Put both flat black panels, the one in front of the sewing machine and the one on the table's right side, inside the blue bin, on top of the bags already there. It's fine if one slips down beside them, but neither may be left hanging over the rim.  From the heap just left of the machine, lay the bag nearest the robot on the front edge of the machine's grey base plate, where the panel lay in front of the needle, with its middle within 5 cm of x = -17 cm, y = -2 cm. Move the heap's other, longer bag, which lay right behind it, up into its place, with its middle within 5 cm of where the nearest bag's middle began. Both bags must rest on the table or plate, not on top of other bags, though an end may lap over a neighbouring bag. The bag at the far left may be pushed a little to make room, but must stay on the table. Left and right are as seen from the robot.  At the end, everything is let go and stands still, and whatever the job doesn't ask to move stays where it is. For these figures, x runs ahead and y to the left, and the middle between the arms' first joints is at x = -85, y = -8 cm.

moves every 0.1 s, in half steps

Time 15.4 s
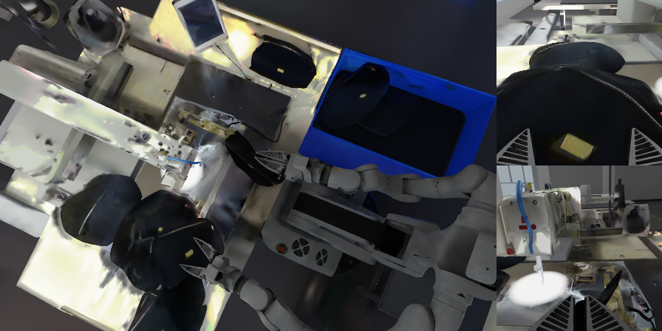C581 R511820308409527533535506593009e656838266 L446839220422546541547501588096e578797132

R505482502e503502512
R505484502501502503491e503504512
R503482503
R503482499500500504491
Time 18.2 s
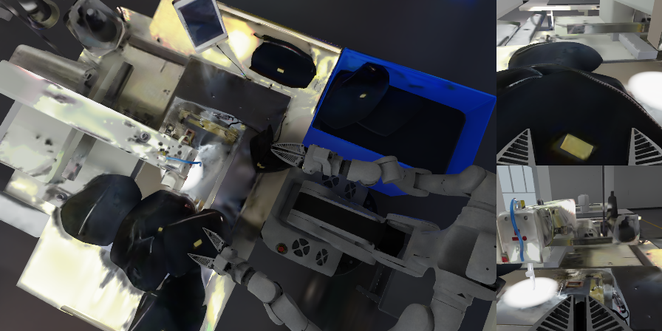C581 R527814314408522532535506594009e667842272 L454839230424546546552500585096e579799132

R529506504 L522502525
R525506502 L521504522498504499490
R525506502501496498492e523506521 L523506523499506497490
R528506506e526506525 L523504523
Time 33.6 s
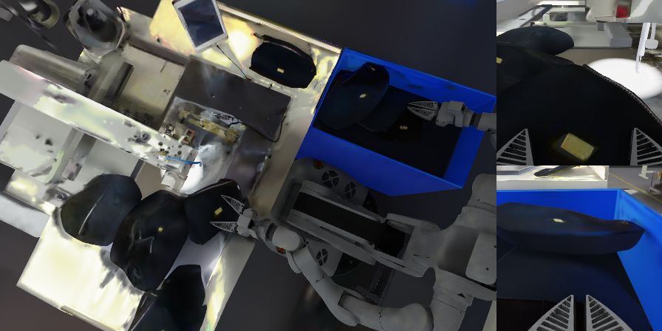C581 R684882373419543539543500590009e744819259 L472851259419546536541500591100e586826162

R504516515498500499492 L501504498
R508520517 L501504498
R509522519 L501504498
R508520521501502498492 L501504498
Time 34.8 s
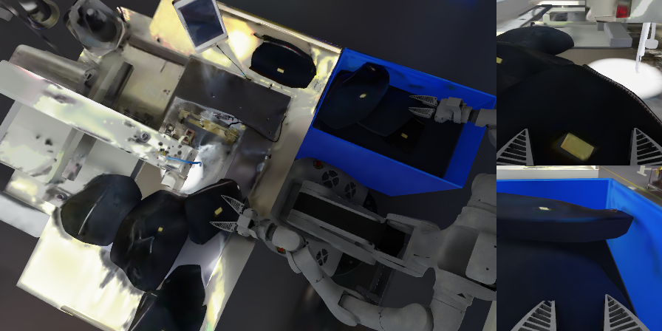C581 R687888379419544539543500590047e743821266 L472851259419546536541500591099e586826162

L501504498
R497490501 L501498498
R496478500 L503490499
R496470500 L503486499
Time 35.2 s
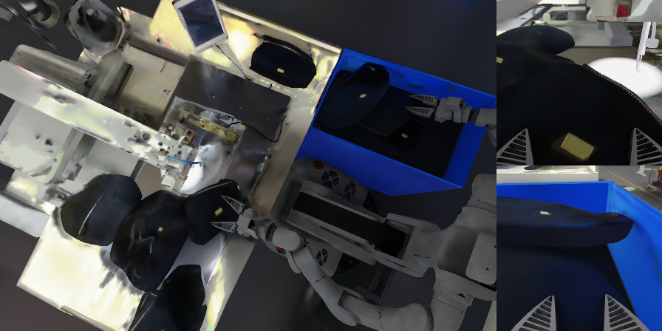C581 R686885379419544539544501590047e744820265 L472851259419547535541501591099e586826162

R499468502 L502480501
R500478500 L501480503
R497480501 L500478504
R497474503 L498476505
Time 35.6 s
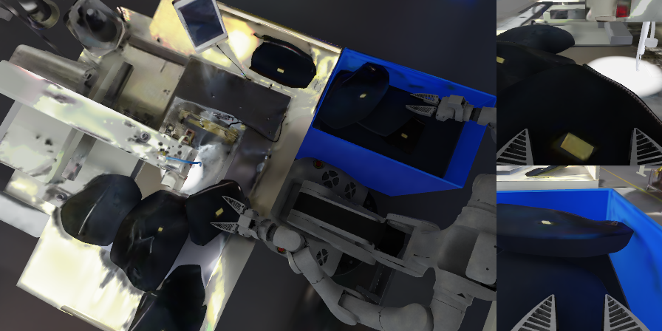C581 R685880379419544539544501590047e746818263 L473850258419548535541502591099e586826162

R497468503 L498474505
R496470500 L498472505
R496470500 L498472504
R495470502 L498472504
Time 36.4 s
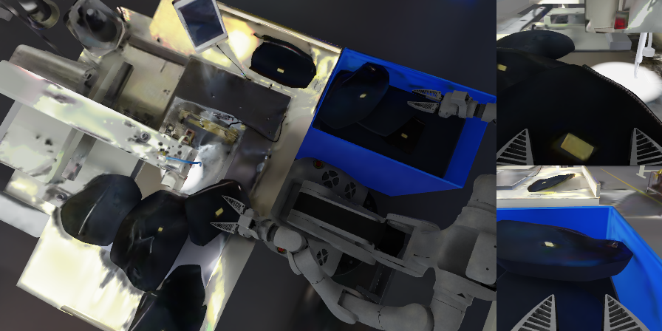C581 R682870379419544539544501590047e750813262 L473846258419548535541502591099e585825163

R497478503 L499478506
R497480501 L498478505
R497482501 L498478505
R497484501 L498478504
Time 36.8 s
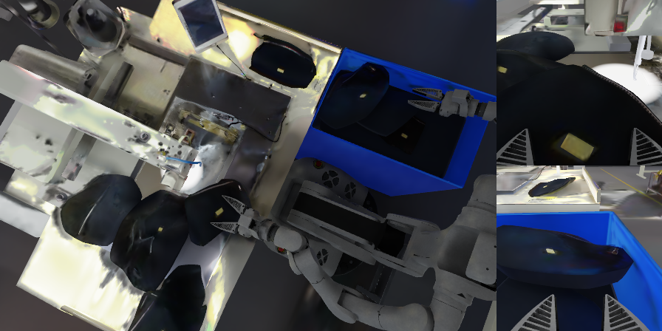C581 R681866379419544539544501590047e751812262 L473844259419548535541502591099e585825164

R499484502 L498480504
R499486502 L498480504
R499488502 L498480504
R499488502 L498480505
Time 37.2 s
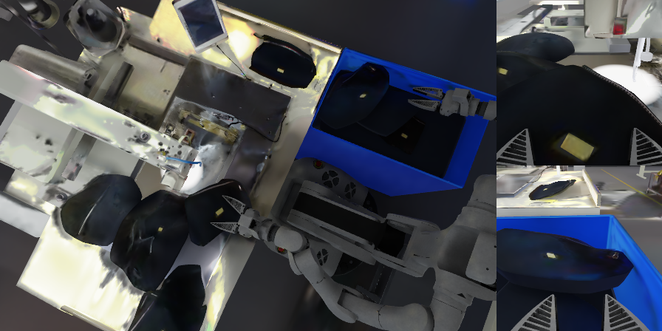C581 R680864379419544539544501590047e752811261 L473843259419548535541502591099e585825164

R499488502 L498482505
R499488502 L498482504
R499488502 L498482504
R499488502 L498482504
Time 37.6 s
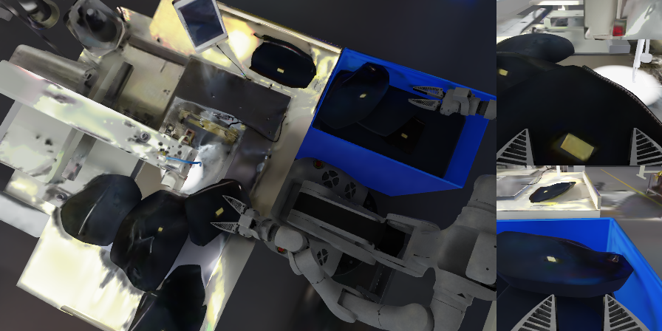C581 R679862379419544539544501590047e752810261 L474843259419548535541502591099e585825164

R499488502 L498480505
R499488502 L497480503
R501490503 L497480503
R499490502 L498482504
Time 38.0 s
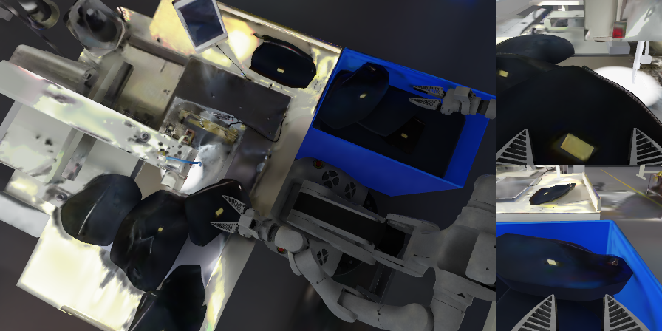C581 R679860380419544539544501590047e753810261 L473842259419548535541502591099e584825164

R499490502 L498482505
R501492503 L498484505
R501496503 L498486504
L498486504
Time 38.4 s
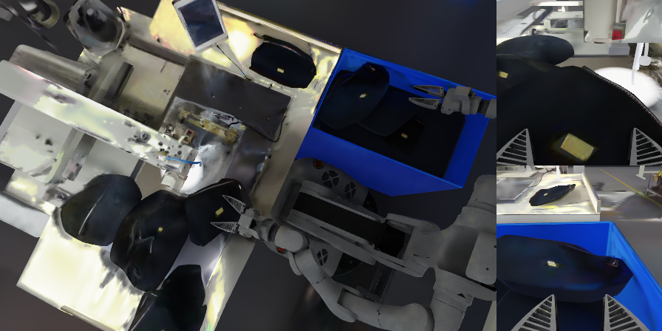C581 R679859380419544539544501590047e753809261 L474841259419548535541501591099e584825165

L498486504
L497488501
L497494501
L499496502
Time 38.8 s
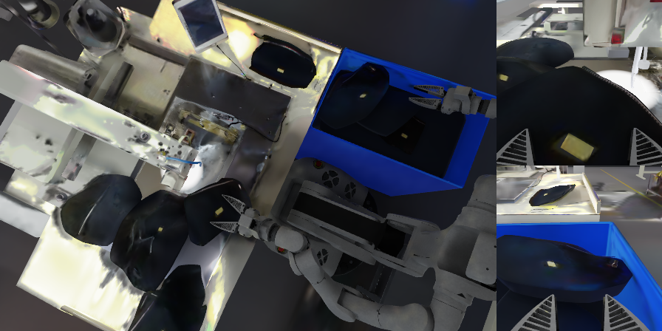C581 R679859380419544539544501590047e753809261 L473840259419547535541501591099e584825165

hold
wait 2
L509500508500504500490
L519500517502508501490
L524502519500510500490
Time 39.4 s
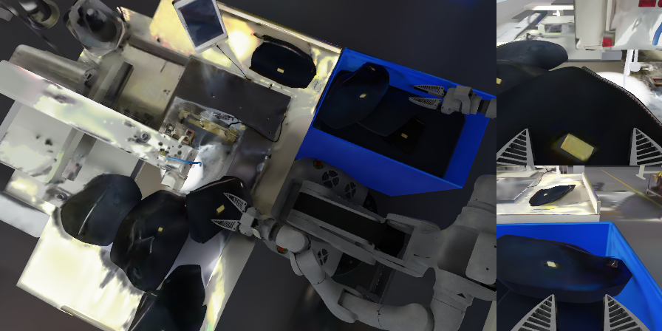C581 R679859380419544539544500590047e753809261 L475839262420546539544500590099e584825164

L523506517500510500490
L520506515498510499490
L522508514499510497490
L523506517498510499490
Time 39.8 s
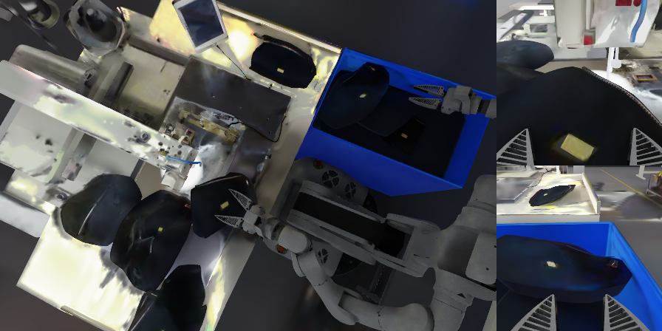C581 R679859380419544539544500590047e753809261 L479839265423546544550500587099e584824162

L523506517500510500490
L525510518500510500490e493488475
L525508518498510499490e492486474
L516502509497510501490
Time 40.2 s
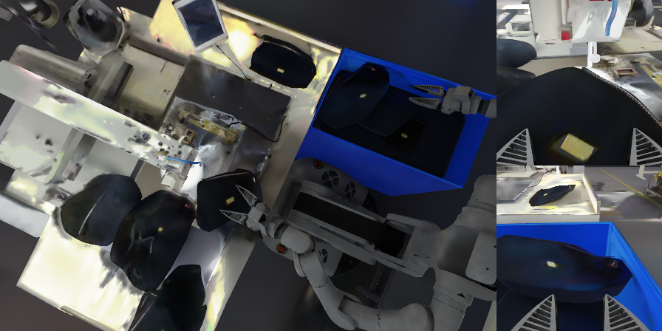C581 R679859380419544539544500590047e753809261 L485840270427546550556500583098e583823159

L514498513499508502490
L520504515500508500490
L522506519500508500490
L522508519500508500490
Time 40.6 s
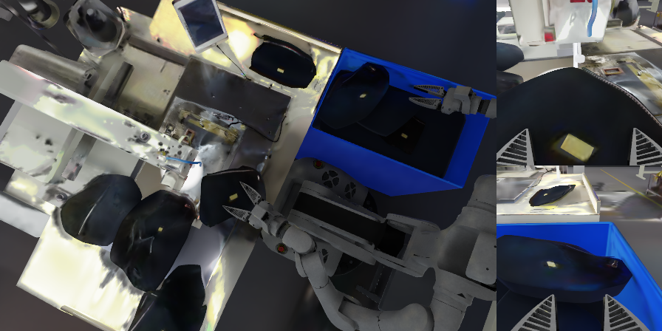C581 R679859380419544539544500590047e753809261 L488840273429546554561500579098e583822157

L522508519500508500490e496492485
L521508516500508500490e494490484
L509502504
L509504508
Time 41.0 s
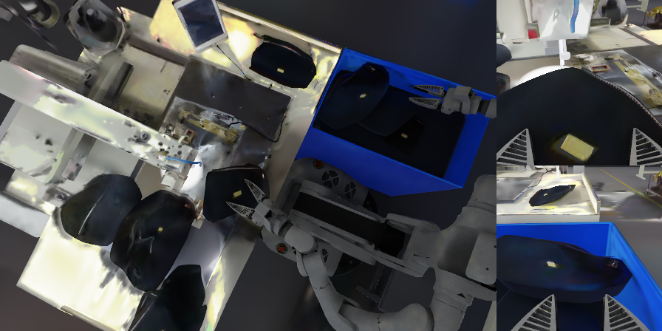C581 R679859380419544539544500590047e753809261 L492841276432546557564500577098e582821156

L518512514500504500490
L521516518
L520516515
L515514511500502500490
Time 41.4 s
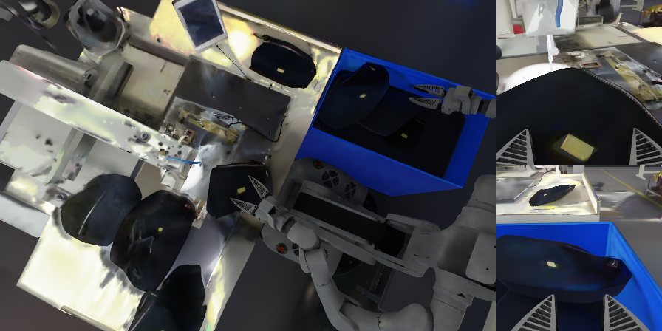C581 R679859380419544539544500590047e753809261 L496843280433546558566500575098e583822157

L515514511
L515520511
L518522514
L511516509
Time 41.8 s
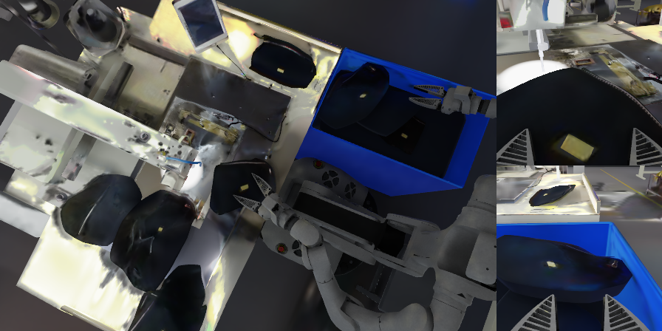C581 R679859380419544539544500590047e753809261 L499846283433546559566501575098e584823157

L507516505
L505518502
L505522502
L503524499
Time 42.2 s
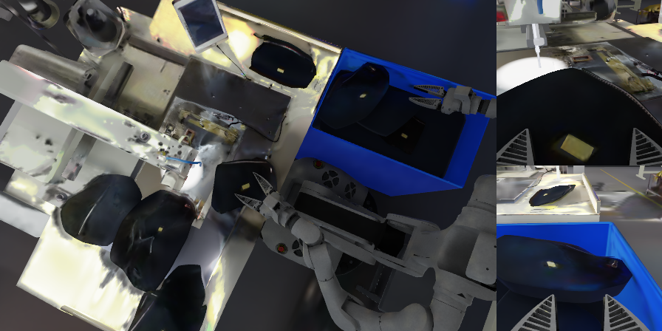C581 R679859380419544539544500590047e753809261 L500849284433546559566500575098e585824158

L501516498501500498522
L501510498501500498522
L499506497500500500520
L502508496
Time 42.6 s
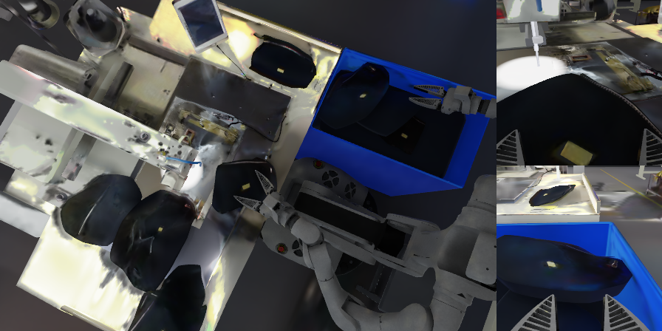C581 R679859380419544539544500590047e753809261 L500849284433545559566500575118e585824157

L500508496
L500508496
L499506497
L501504498
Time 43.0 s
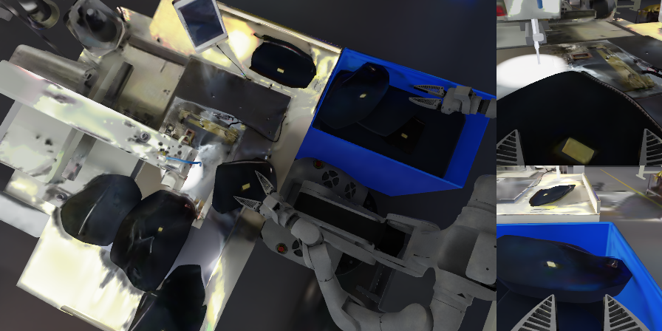C581 R679859380419544539544500590047e753809261 L500850283433546559566500575118e586824157

hold
L500488500
L500474500
L502468501
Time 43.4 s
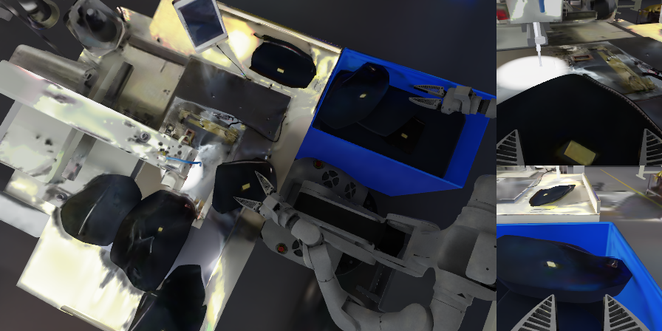C581 R679859380419544539544500590047e753809261 L500848283433546559566500575118e585824157

L501474503
L502474501500500500460
L501470498500500500460
L501468498500500500460
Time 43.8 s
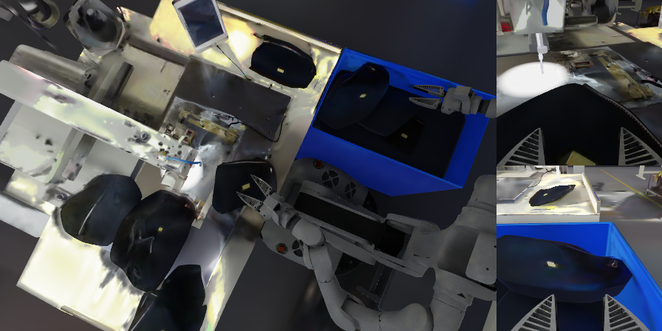C581 R679859380419544539544500590047e753809261 L500843282433546559566500575070e584823159

L501468498500500500460
L503466499500502500460
L503466499500502500460
L501472498500500500473
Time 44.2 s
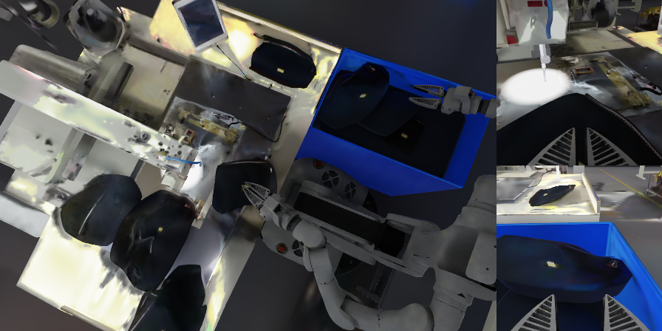C581 R679859380419544539544500590047e753809261 L500838282433546559566500575008e583823160

L495484491499500502492e487486490
L488492482e490484478
L479492473501496503500
L482492477
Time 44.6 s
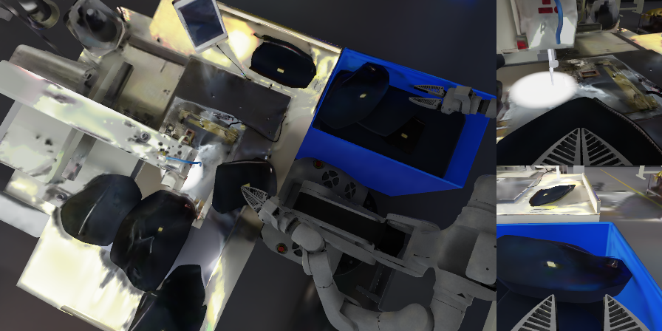C581 R679859380419544539544500590047e753809261 L497836278432545558565500576000e582821157

L487498479
L485498478500498500500
L485498480502496501500
L483498479e495486476
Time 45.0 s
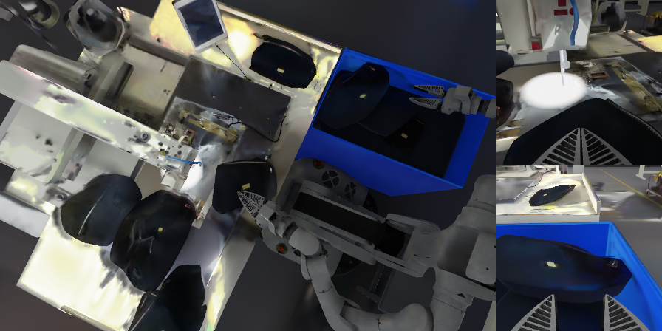C581 R679859380419544539544500590047e753809261 L494835274431545557564500577000e583820154

L482498477e494484473
L479498473499496502500
L480496476
L481498474
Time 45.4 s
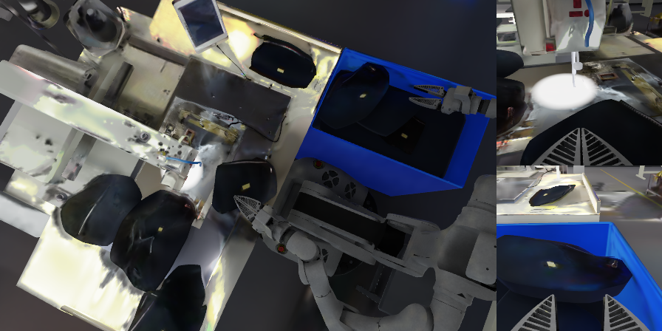C581 R679859380419544539544500590047e753809261 L491835270430544556562500578000e582818150

L487498481502498501500
L488502484
L484502482500496500500
L477500477
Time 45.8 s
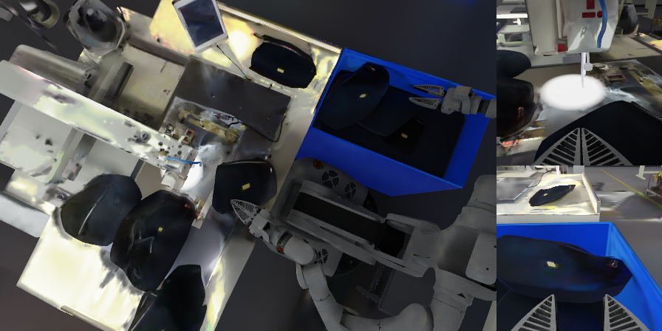C581 R679859380419544539544500590047e753809261 L487835265429543555561500579000e583818147

L477500477501496503500
L477498477
L478502475500496500500
L476500474
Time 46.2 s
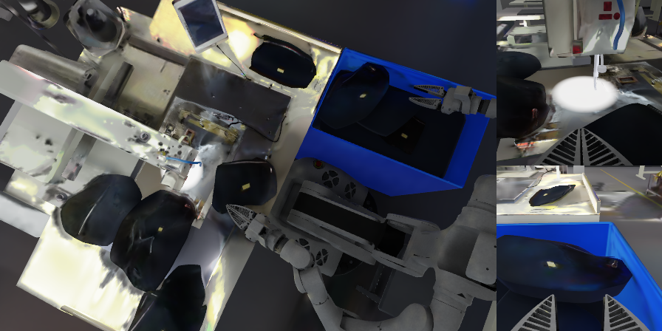C581 R679859380419544539544500590047e753809261 L484834262427542554559500580000e583817145

L485500485
L484500486502498501500
L479498484502496501500
L477502479502494501500
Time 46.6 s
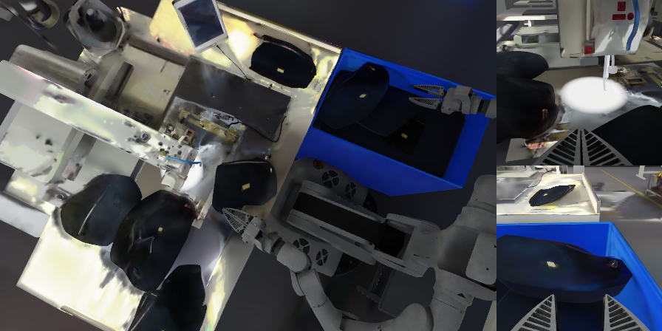C581 R679859380419544539544500590047e753809261 L479835258426542552557500582000e583816144

L477500479
L477502479499496502500
L475502478
L476500481502496501500
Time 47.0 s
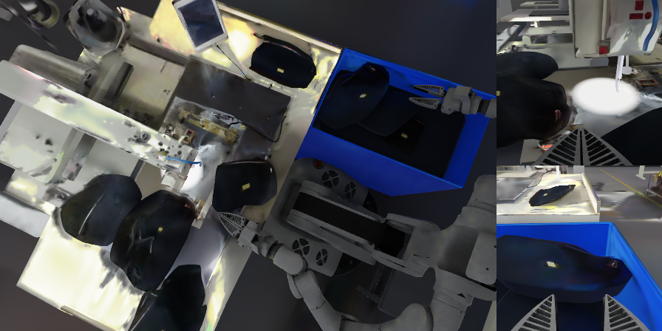C581 R679859380419544539544500590047e753809261 L475835254424541550555500583000e583815142

L480496485
L481500487
L479504484500496500500
L473500482
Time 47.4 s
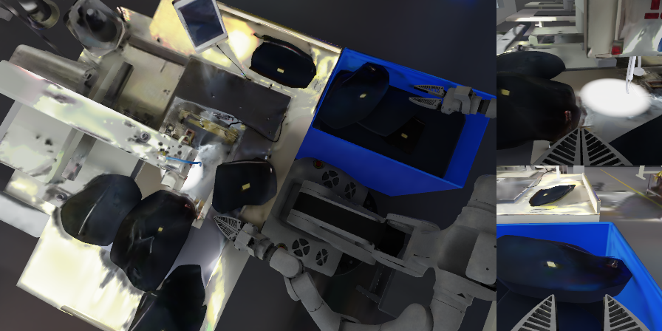C581 R679859380419544539544500590047e753809261 L472836251423541549554500584000e583814142

L470496483501496503500
L470496483501496503500
L473498482501496503500
L474498484501496503500
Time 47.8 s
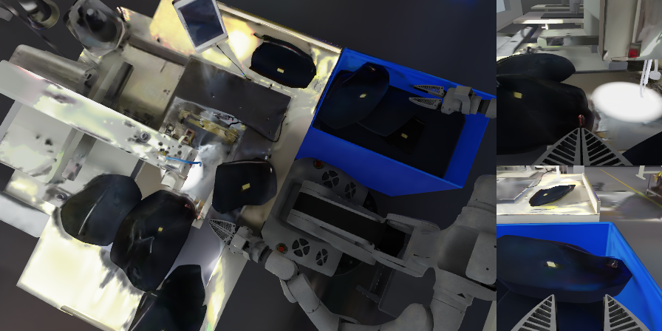C581 R679859380419544539544500590047e753809261 L466836247421540547551500586000e582813141

L481498489
L480498491500496500500
L474498489
L473498488502496501500
